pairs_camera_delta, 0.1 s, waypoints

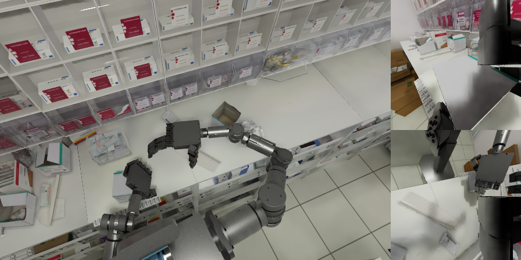R -72 123 1123, -2 64 77, 76 51 -41, 162, tips -101 2 163, -212 -170 119, -192 -197 120, -51 -80 42, -35 -101 40. L -338 293 1233, -77 45 45, -37 -89 26, 101, tips -104 14 159, -165 148 132, -133 160 140, -46 84 41, -29 104 41. Camera 1305, 0 -53 -85

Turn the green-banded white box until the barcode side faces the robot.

R: position x=-1 y=-1 z=-3 rotation rx=-0.3 ry=+0.0 rz=-0.2 grip=-1 thumb thumb_x=+0 thumb_y=+0 thumb_z=+0 index index_x=+0 index_y=+0 index_z=+0 middle middle_x=+0 middle_y=+0 middle_z=+0 ring ring_x=+0 ring_y=+0 ring_z=-1 little little_x=+0 little_y=+0 little_z=+0 | L: position x=-6 y=-3 z=+5 rotation rx=+0.4 ry=-6.5 rz=-7.1 grip=-8 thumb thumb_x=+0 thumb_y=+1 thumb_z=+0 index index_x=+0 index_y=+0 index_z=+0 middle middle_x=+0 middle_y=+0 middle_z=+0 ring ring_x=+0 ring_y=+0 ring_z=+0 little little_x=+0 little_y=+0 little_z=+0
